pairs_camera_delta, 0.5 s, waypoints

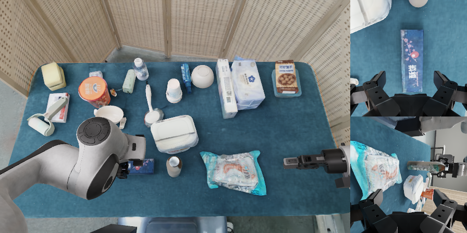R 371 159 683, -91 16 39, -42 -34 -84, 85. L -171 155 735, 0 38 92, -1 92 -38, 80. Camera 865, 0 -37 -93

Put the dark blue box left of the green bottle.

R: position x=+0 y=+0 z=+0 grip=+1 | L: position x=-4 y=+4 z=-7 rotation rx=+0.2 ry=-0.5 rz=+0.2 grip=-1
